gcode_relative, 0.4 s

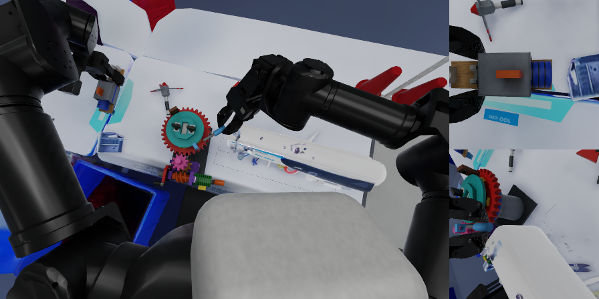R 343 112 215, -35 33 -88, -70 -72 0, 16. L 449 561 111, 4 0 -100, -4 100 0, 48. Camera 149 58 863, 20 5 -98, 24 -97 0

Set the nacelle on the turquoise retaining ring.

T1 G91 G1 X0.0 Y0.0 Z0.0 A0.0 B0.0 C0.0 S0.0
T2 G91 G1 X15.0 Y-25.6 Z13.3 A-1.0 B-2.3 C2.2 S34.4
